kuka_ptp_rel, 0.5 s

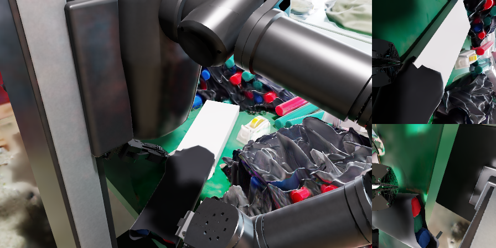R joints -30 -78 140 -123 136 33 34, -10 -173 26, 35 53 -77, -41 83 38, 0. L joints 32 49 -58 -117 14 -9 45, 143 77 20, 78 -32 -53, -38 -93 0, 1. Camera -402 -561 716, 57 59 -57, 72 -70 0

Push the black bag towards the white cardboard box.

R: PTP_REL {A1 0.00, A2 0.04, A3 -0.03, A4 0.00, A5 -0.11, A6 -0.04, A7 0.02}
L: PTP_REL {A1 0.69, A2 -0.82, A3 -0.63, A4 0.62, A5 -1.37, A6 -0.30, A7 0.61}
L: GRIP(0.0)
